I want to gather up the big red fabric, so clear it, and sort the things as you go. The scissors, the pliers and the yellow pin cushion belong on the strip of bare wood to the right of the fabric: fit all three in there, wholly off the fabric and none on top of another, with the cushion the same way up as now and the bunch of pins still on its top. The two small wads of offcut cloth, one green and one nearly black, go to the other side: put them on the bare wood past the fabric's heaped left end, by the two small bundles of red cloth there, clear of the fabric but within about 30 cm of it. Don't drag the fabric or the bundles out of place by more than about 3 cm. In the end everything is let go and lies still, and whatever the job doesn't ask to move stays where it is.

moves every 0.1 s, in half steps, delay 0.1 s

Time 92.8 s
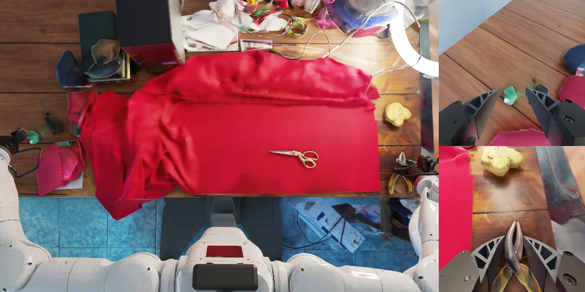C589 R676778242509589544600494492037e626673168 L314754266472585544581497558059e380671178

hold
hold
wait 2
R500490500
R500480500
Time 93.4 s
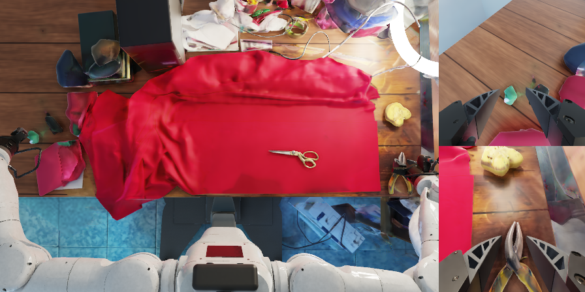C589 R676777241509590544600494492045e626673167 L314754266472585544581497558059e380671178

R498472502
R498472504
R498472504
R498470502
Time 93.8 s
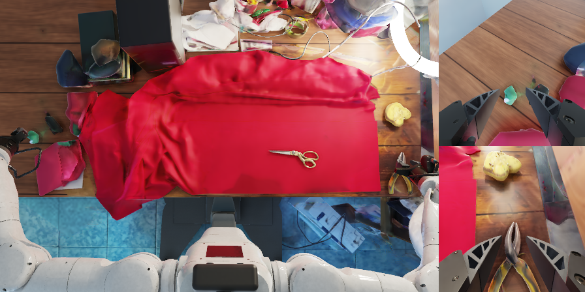C589 R676773241509590543600494492045e626672164 L314754266472585544581497558059e380671178

R498470502
R500472504
R498482504
R498492502
